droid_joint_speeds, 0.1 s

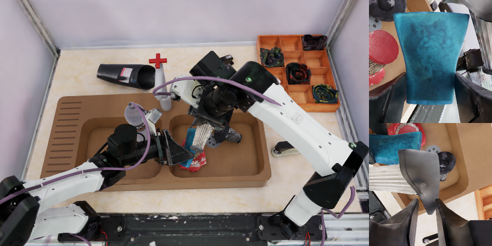R joints 48 91 107 -79 1 -24, 232 -75 276, 29 32 -90, 92 -34 17, 23. L joints -42 68 24 28 26 -48, 188 5 160, 35 -90 -24, -46 -39 80, 60. Camera -167 -31 964, 49 4 -87, 0 -100 -5

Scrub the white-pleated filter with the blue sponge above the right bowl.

[0.00, 0.00, 0.01, 0.00, 0.00, 0.00, 1.00, -0.16, -0.47, -0.12, -0.26, -0.13, -0.04, 0.78]
